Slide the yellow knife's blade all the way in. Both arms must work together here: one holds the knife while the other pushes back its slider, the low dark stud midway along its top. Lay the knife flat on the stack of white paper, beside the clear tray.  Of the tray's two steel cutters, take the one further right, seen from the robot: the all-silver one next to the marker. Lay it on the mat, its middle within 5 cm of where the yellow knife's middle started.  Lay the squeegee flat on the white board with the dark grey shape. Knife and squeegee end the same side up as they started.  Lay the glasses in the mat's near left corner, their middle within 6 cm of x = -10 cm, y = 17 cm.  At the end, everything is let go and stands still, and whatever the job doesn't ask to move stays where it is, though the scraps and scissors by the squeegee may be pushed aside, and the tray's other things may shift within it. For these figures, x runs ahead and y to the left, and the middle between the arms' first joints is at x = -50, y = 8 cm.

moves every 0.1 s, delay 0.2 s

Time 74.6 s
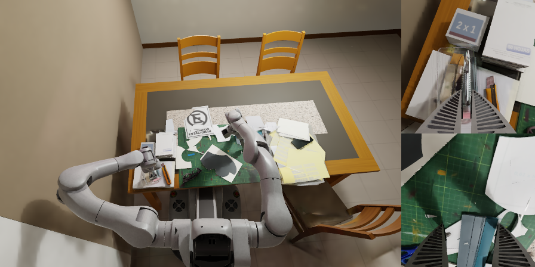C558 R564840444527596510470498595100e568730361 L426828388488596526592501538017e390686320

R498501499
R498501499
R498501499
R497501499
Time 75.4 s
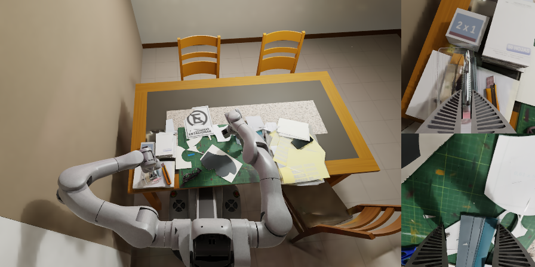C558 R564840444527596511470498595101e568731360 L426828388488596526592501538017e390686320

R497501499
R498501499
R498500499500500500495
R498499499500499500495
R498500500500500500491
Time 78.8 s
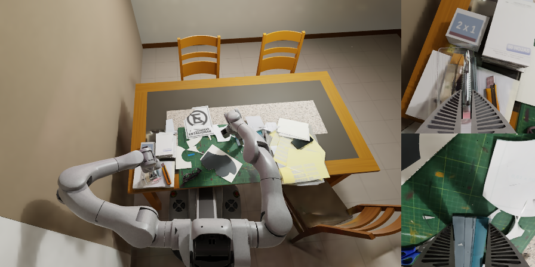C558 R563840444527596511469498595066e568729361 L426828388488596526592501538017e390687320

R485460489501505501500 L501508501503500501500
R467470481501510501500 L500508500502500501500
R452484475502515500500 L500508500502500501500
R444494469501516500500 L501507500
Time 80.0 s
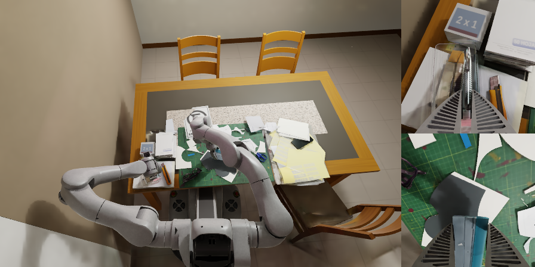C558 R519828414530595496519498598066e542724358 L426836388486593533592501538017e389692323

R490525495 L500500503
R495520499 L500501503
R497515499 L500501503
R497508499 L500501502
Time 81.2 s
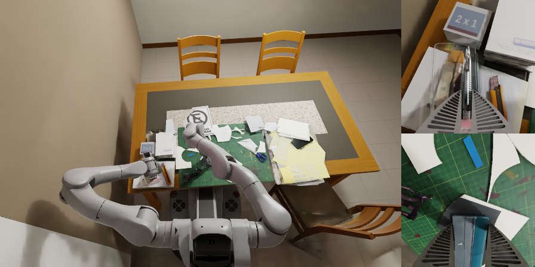C558 R512838410529596494525498597066e532742350 L426837389486593533592500538016e390693323

R501498503
hold
R499502498e502496502
R499501498e503494503
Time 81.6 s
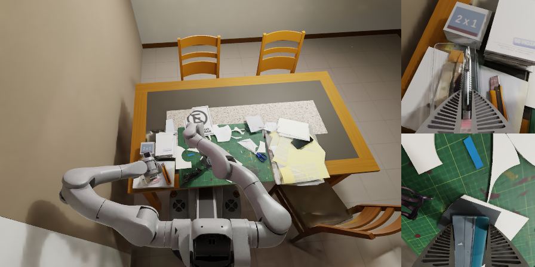C558 R512838410529596494525498597066e532742350 L426837389486593533592500538016e390693323

Re503493504
R502498503
R501500502
R499501498e502497502
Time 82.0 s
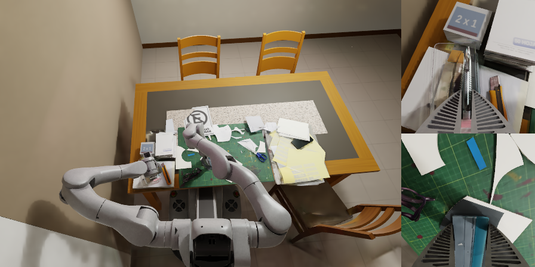C558 R512838409529596494525499597066e532742350 L426837389486593533592500538016e390693323

Re503494503
R501498503
hold
R499502498e502497502
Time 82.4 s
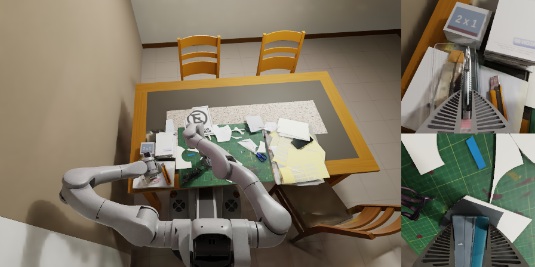C558 R512838409529596494525498597066e532742350 L426837389486593533592500538016e390693323

R499502499e503494503
R501498503
hold
R499501498e502496502
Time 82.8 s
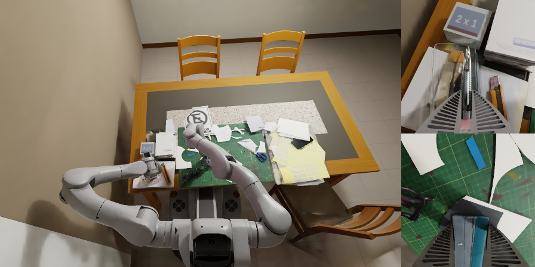C558 R512838409529596494525498597066e532742350 L426837389486593533592500538016e390693323

R499502499e503494503
Re502494503
R501499502
R500499501
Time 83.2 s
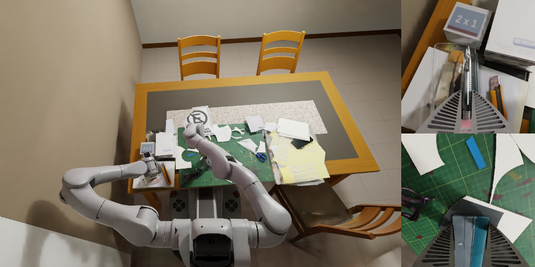C558 R512839409528596494525499597066e532742350 L426837389486593533592500538016e390693323

R499501498e502496502
R500501498e503494504
R501498502
hold
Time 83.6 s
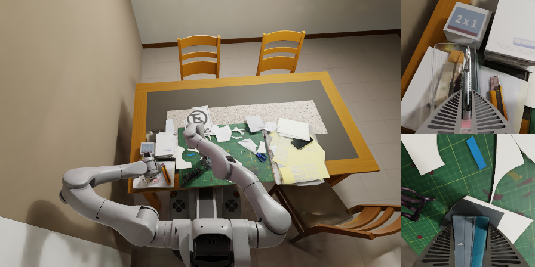C558 R512839409528596493525499597066e532742350 L426837389486593533592500538016e390693323

R499501499
Re502495503
Re503494504
Re503493504
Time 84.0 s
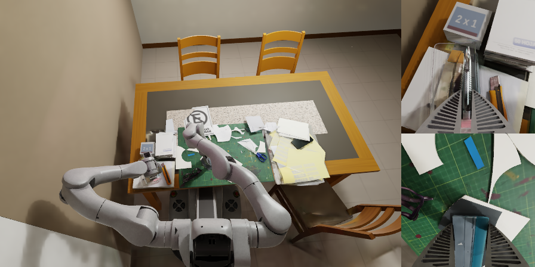C558 R512838410529596494525498597066e532743350 L426837389486593533592500538016e390693323

Re503493504
R500500500500500500516 L500500501501501501494
R500500500500500500516 L500499501501501501494
R500492500500500500511 L500500500500500500493
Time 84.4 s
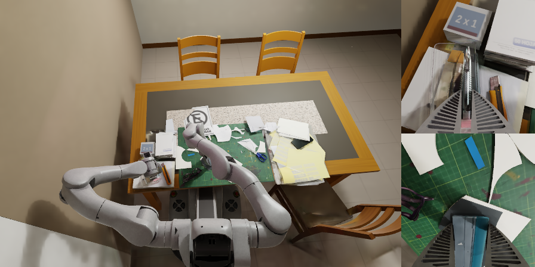C558 R512838409529596494525499597068e532742350 L426837389486593534592500538015e390693323

R500484500 L499500500500500500494
R506466503e522454521 L499500500500500500495
R512453505 L500500500500500500495
R539459512505501502500 L500500500500500500504
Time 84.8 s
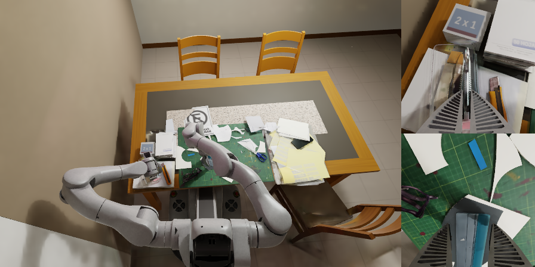C558 R511835408528596493525500597080e535737353 L426837389485593534593501538012e390693324

R560473515508500504500
R579479515508501504500e597456513
R582482514507501504500e594465500
R577486513507501505500
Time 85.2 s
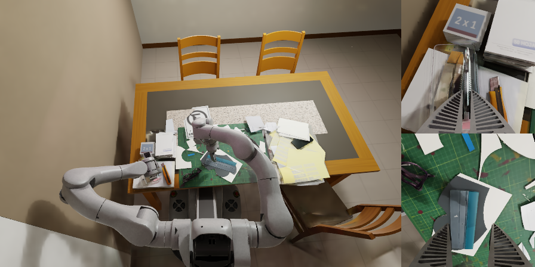C558 R525823411525597499523494597080e555718360 L426837389485593534593501538012e390693324

R573488511506500505500
R574489510506501505500
R572488513507500505500
R571488513507500505500
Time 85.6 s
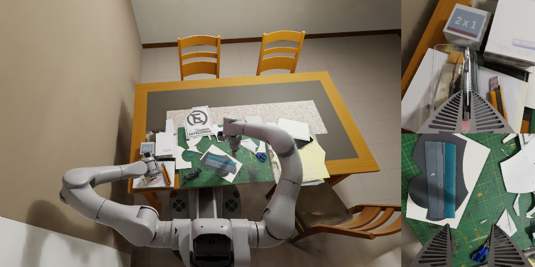C558 R555818415520598508523487596080e588708356 L426837389485593534593501538012e390693324

R570487512507500505500
R568487512507500506500
R568487512507501506500
R560488511506501505500
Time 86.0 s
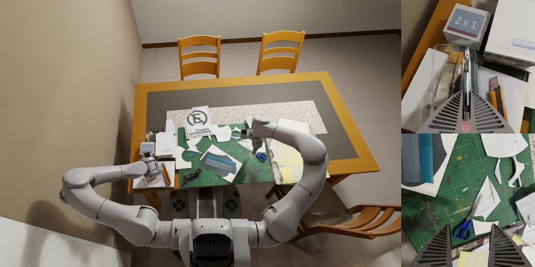C558 R581815420515598516523481595080e609703343 L426837389485593534593501538012e390693324

R554489510506500504500e527514465
R539493507505500503500e519514474
R526497502502501503500
R513498501
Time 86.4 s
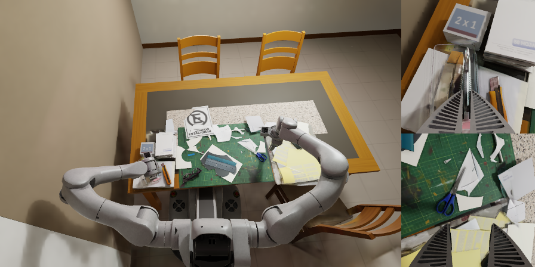C558 R607810424509596525524473593080e623706327 L426837389485593534593501538012e390693324

R506499500
R502501499
R502501499
R502501499
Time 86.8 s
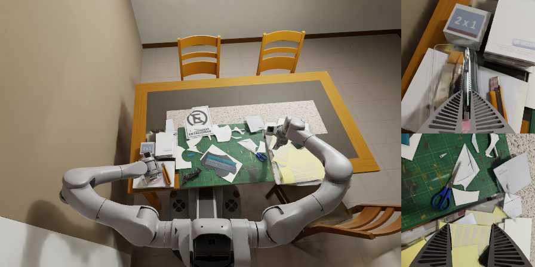C558 R612809425507596526524473593080e626707324 L426837389485593534593501538012e390693323

R502501499
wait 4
L500492501
L500483501498500500500
L503466504497500499500
L504452508497500498500
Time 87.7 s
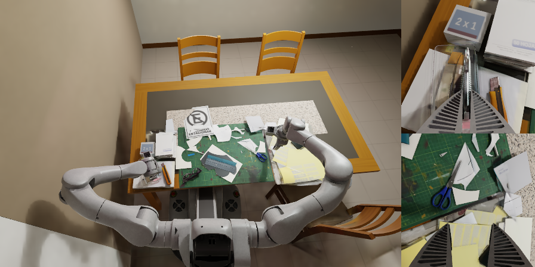C558 R612810424507596526524473593080e626707324 L426835389485593533593501538012e390691323

L530459509499507498500
L554473506501513499500
L567494493499516500500
L569503490499516501500
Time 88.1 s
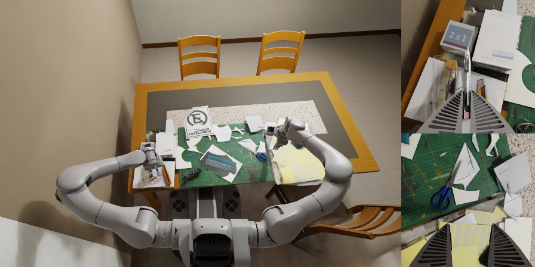C558 R612810424507596526524473593080e626707324 L434820391489594532595500532012e392684320

L571507489499516501500
L571508488499516500500
L571508489499516500500
L571507490499516500500e554495534
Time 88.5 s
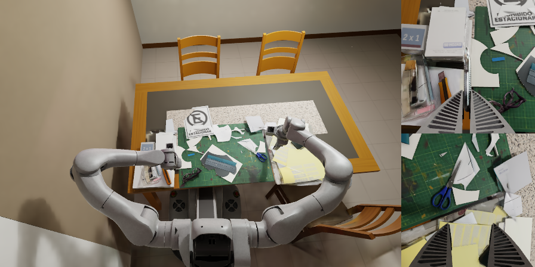C558 R612810424507596526524473593080e626707324 L463818390497594534599500510012e406679334

L571507491500516500500e556498530
L571505493501516501500
L571506491500516501500
L571506491500516501500
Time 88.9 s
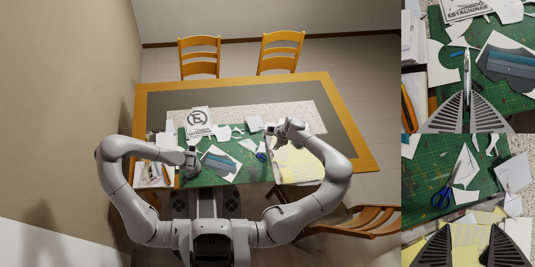C558 R612810424507596526524473593080e626707324 L492819387505594535599499487012e425677346

L571506490499517500500
L572506490499517500500
L572506491500516500500
L573505490500516500500e549519506
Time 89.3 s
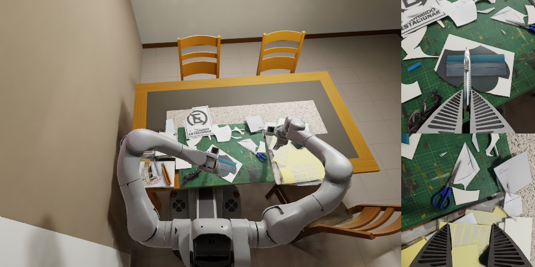C558 R612810424507596526524473593080e626707324 L521820386513593534594500466012e445680353

L573505490500517500500e548521503
L572506491500517501500
L573505490500517501500
L574504490500517500500
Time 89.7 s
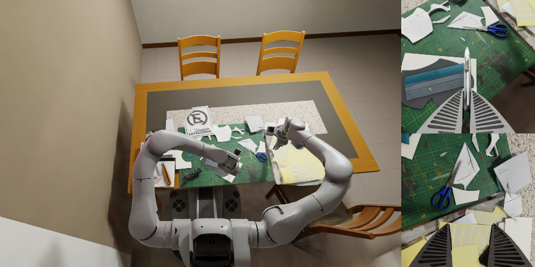C558 R612810424507596526524473593080e626707324 L550821383520593531584500446012e464687354

L569508490500516500500e548533489
L564512491500515500500e546539486
L542530492499509500500
L526542493499504500500
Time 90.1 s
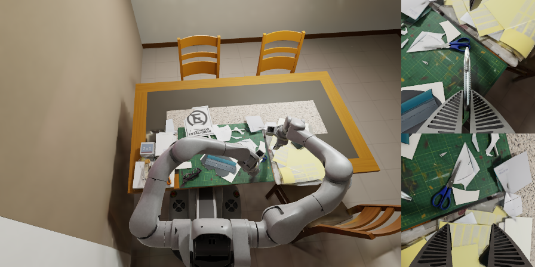C558 R612810424507596526524473593080e626707324 L578822382526593527570501428012e484696350

L513540496
L509531496e506535500
L505522497e498530504
L500521493
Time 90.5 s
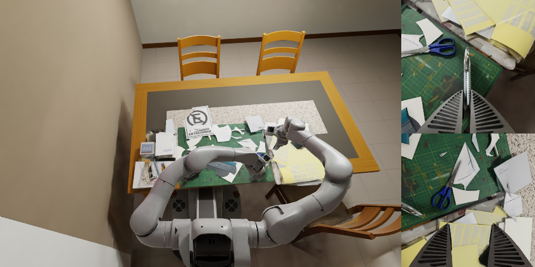C558 R612810424507596526524473593080e626707324 L587834382527593525566501425012e495708345

L501511496
L502503499
L502500499
hold
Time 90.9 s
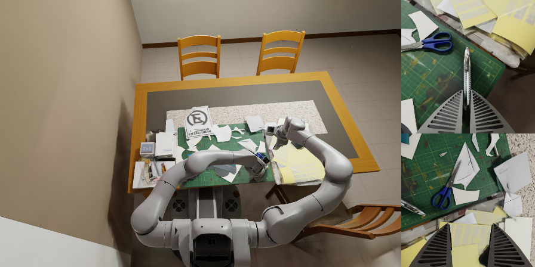C558 R612810424507596526524473593080e626707324 L588841381527593525566501425012e494716346

hold
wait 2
L501500499500500500525
L500500499500500500525
L498494498500500500516
